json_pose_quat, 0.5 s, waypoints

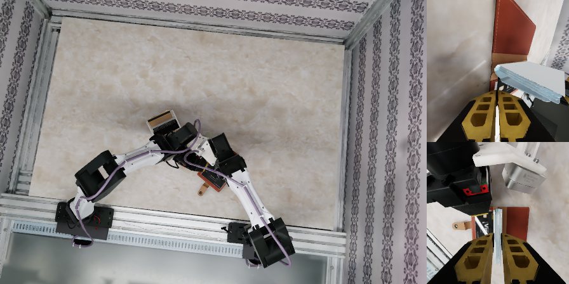R 226 -144 82, 13 21 -97, 85 -52 0, 10. L 214 -92 16, -26 -65 -71, -28 -65 70, 0. Camera 55 -150 1451, 18 2 -98, 11 -99 0
{"right": {"position": [0.226, -0.144, 0.082], "rotation": [0.058, -0.866, -0.485, -0.108], "gripper": 0.010}, "left": {"position": [0.214, -0.092, 0.016], "rotation": [0.375, 0.906, -0.184, -0.070], "gripper": 0.000}}

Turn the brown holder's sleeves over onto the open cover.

{"right": {"position": [0.222, -0.146, 0.083], "rotation": [0.057, -0.869, -0.482, -0.097], "gripper": 0.011}, "left": {"position": [0.212, -0.087, 0.012], "rotation": [0.362, 0.912, -0.178, -0.077]}}
